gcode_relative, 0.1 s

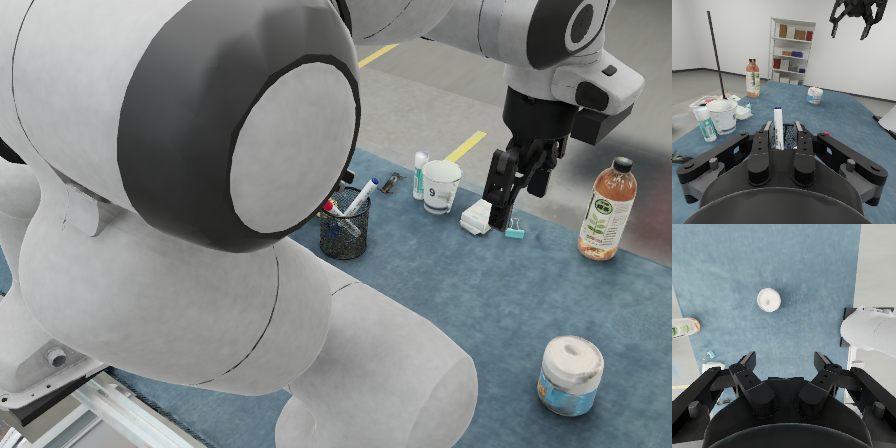R 325 -261 302, -3 1 -100, -100 2 3, 85. L 439 99 126, 20 -94 -26, -96 -24 12, 32. Camera -300 -499 766, 61 50 -61, 64 -77 0

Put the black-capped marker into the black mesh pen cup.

T2 G91 G1 X-0.2 Y1.4 Z1.1 A0.0 B0.0 C0.0 S32.2
